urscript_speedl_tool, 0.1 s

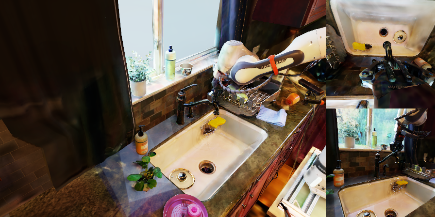R 268 630 934, -13 99 10, -71 -2 -70, 22. Camera 880, 0 58 81, 100 0 0

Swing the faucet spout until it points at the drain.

speedl(in_tool([-0.005, 0.001, 0.001, -0.02, 0.04, 0.01]), a=5)
rq_move(255)
